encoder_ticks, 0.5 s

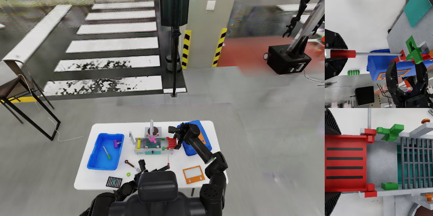R joints -50 -27 48 -73 17 30 83, 523 -139 91, -5 37 -93, 100 -2 -6, 90. L joints 4 36 -39 -120 95 17 21, 326 -68 112, 48 -76 -43, -1 -50 87, 15. Camera -77 -35 1304, 64 -1 -77, -5 -100 -2
1475,1741,2595,1223,2242,2391,2989,90,2090,2453,1600,682,3126,2242,2282,15

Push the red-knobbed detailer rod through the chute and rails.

1478,1739,2594,1219,2244,2393,2988,49,2065,2444,1602,706,3132,2253,2272,0
